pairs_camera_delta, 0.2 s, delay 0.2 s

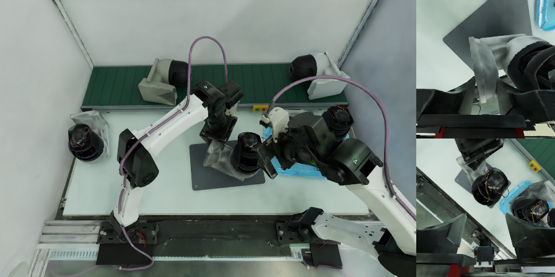R 176 43 739, -47 -11 88, 72 -62 31, 85. L 30 16 894, 16 38 91, 90 32 -30, 42. Camera 951, -2 -51 -86

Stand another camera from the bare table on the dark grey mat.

R: position x=-24 y=-14 z=-19 rotation rx=+6.3 ry=-9.1 rz=-20.0 grip=+1 | L: position x=-11 y=-13 z=-7 rotation rx=+2.4 ry=+13.2 rz=+21.8 grip=-42
